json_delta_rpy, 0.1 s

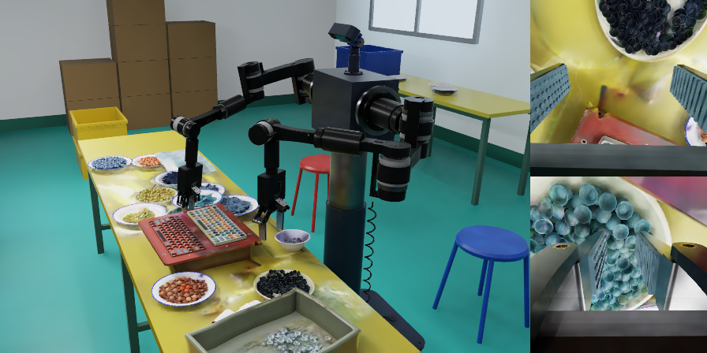R 581 -203 52, 8 -11 -99, 83 56 1, 25. L 409 264 153, 0 1 -100, 83 56 0, 83. Camera 945 1677 899, -32 -88 -34, -94 34 0

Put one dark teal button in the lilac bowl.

{"right": {"position": {"x": 0.6, "y": -0.6, "z": -1.2}, "rotation": {"roll": 0.0, "pitch": 0.0, "yaw": 0.2}, "grip": 0.31}, "left": {"grip": 1.00}}
